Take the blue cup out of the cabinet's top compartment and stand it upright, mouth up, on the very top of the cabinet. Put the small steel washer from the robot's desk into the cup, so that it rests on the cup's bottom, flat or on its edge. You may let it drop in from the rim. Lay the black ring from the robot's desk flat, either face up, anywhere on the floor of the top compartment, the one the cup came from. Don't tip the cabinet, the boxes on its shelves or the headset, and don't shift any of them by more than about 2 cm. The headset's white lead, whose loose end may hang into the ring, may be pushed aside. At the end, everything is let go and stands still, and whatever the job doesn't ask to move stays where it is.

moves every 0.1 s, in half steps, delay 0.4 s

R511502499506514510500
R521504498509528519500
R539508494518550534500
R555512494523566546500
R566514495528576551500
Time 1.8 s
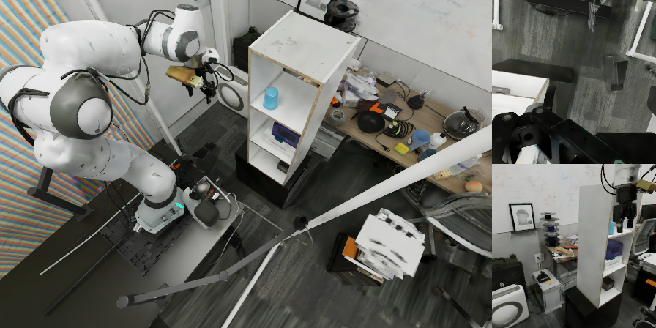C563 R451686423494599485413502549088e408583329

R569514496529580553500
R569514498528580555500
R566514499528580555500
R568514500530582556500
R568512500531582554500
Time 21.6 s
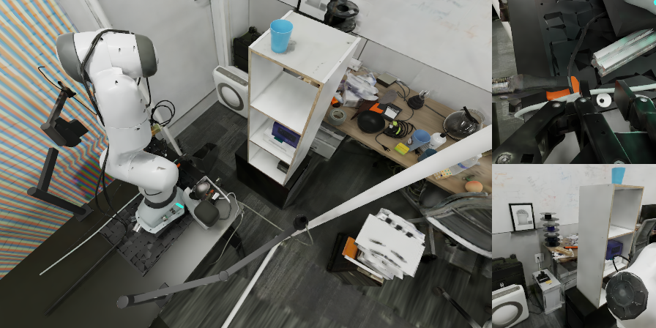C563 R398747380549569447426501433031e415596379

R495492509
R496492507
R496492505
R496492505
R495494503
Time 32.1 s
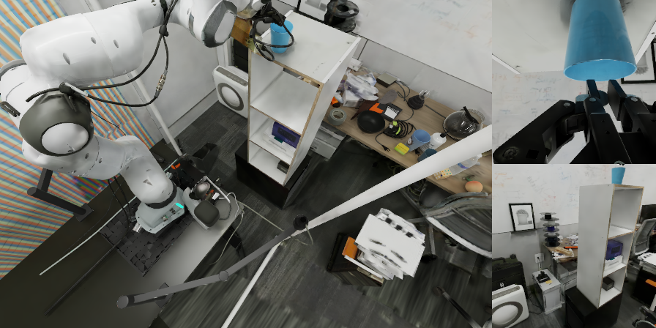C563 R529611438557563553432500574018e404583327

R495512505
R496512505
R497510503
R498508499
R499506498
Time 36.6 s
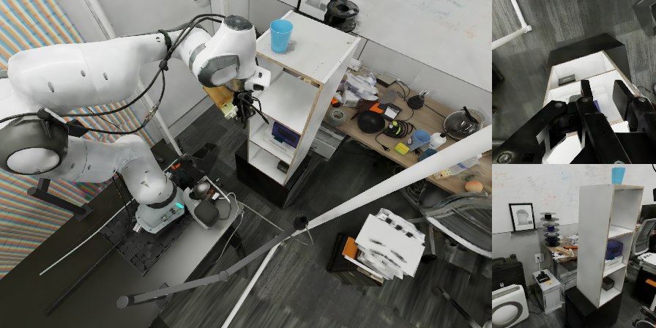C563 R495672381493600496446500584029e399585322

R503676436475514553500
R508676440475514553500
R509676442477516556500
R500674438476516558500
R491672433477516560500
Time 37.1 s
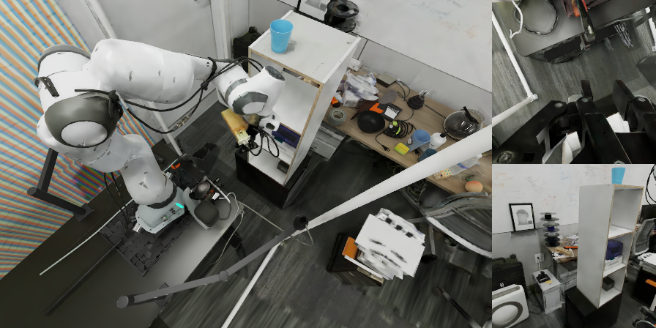C563 R491704367461590480454500589029e424584336

R476654435482516557500
R467634439485516554500
R468602456490514543500
R474574472495512534500
R488544492501508521500
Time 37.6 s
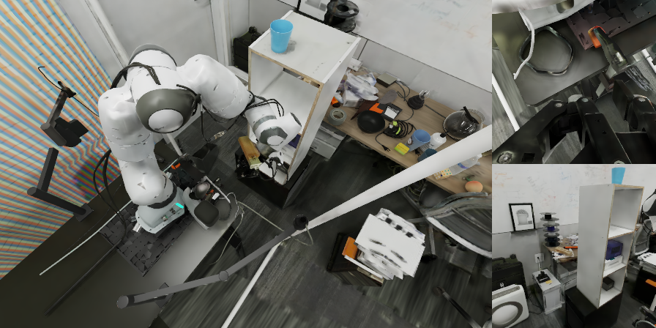C563 R488733352432567471463503593029e455596349

R498522506505506512500
R503508513507506506500
R504502516508506502500
R501502513508506502500
R499504512508506502500
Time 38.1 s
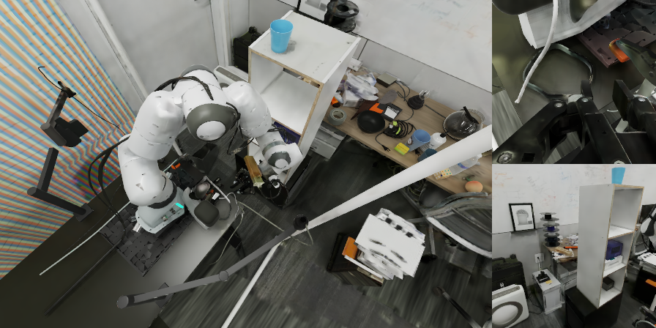C563 R483747344419550469466504594029e472611354

R498504508506504502500
R499504504
R499504502
R500504500
hold
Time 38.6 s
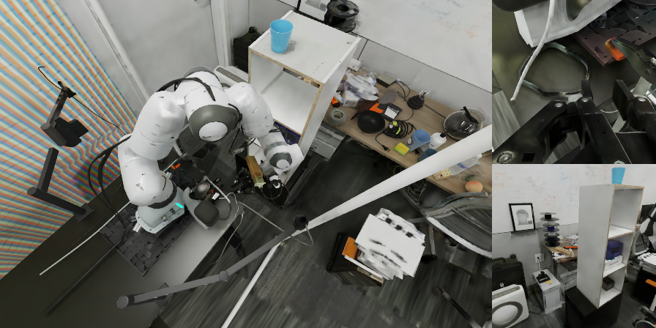C563 R483746345418550472468501595029e473613355

hold
hold
hold
hold
R480512490499506502500
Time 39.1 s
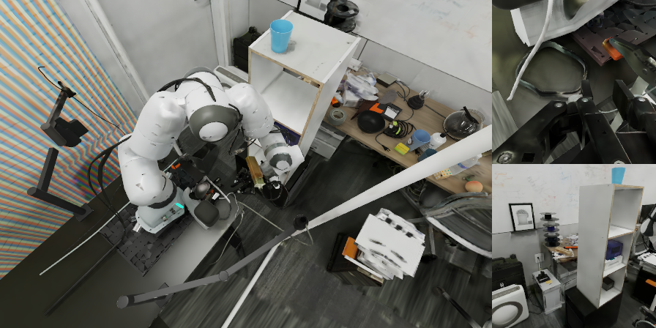C563 R483747346417550473469500595029e474613354

R458524480499514504500
R439536471499520504500
R427546464499522504500
R434544470499518502500
R446540477500514500500
R458536488502508499500
R466532495
R469532498
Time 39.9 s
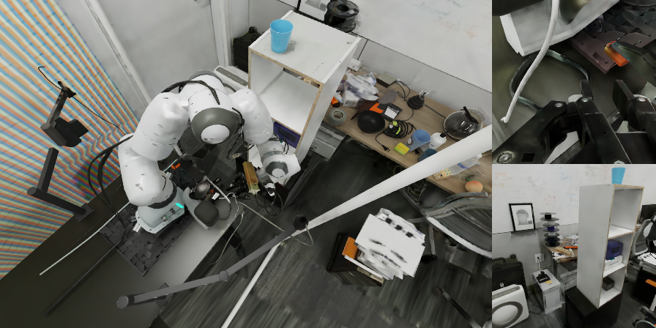C563 R475752341413546480478501598029e476615354

R471532498
R478524498
R484516500
R489508503
R493504504
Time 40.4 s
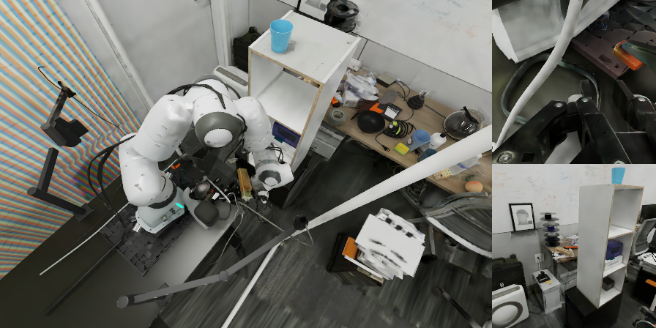C563 R469758339413546483481500598029e478617353

R493502504
R495500505
R497496503
R499494502
R500494500
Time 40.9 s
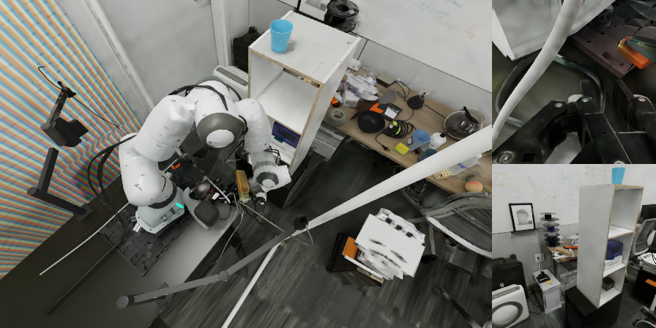C563 R468760339413546483481500598029e478618353

R502494501
hold
hold
hold
hold
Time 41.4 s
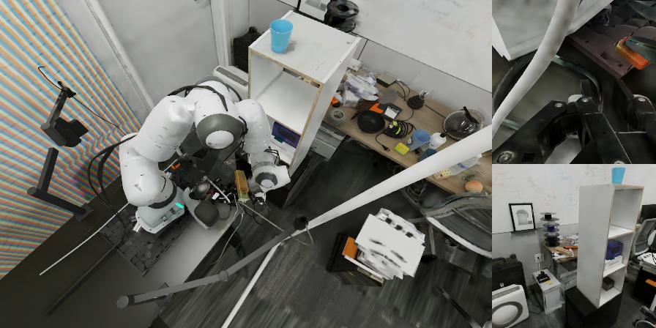C563 R467760339413547484482499598029e478618352

hold
R499502498498500501471
R501502498498500499472
R501502498498500499475
R501502498498500499486
hold
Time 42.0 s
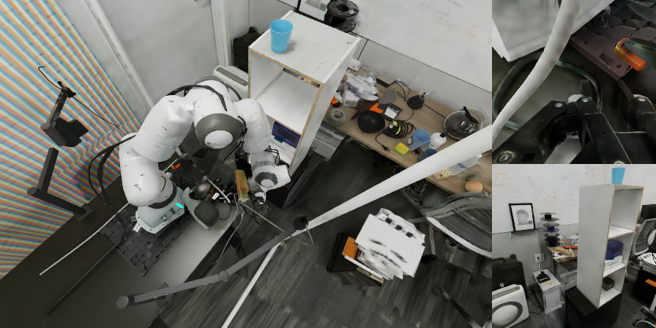C563 R467759339413547484482499598025e478617352

hold
hold
hold
hold
hold
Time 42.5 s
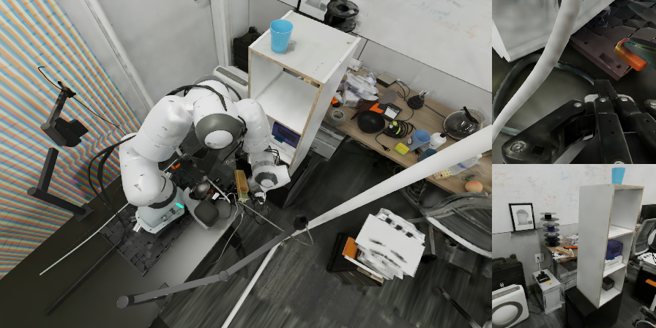C563 R467759339413547484482499598003e478617352

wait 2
R516494517
R530488535
R549468565499508502497
R561448589499514502497
R570420614501526502497
R576396626501536502497
R570372631501550502497
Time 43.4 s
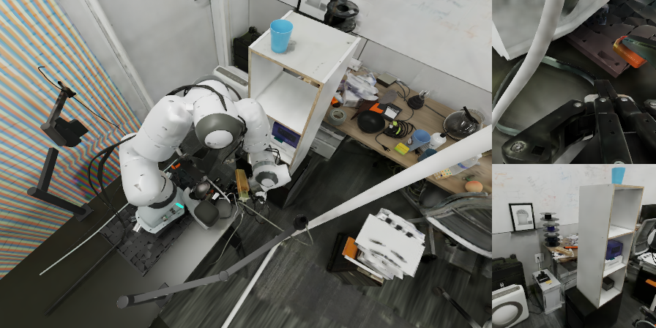C563 R469759342414548484482500598003e477617352

R560354628502562501497
R549342623502572501497
R543334615502578501497
R545334610502584499497
R548336606502590499497
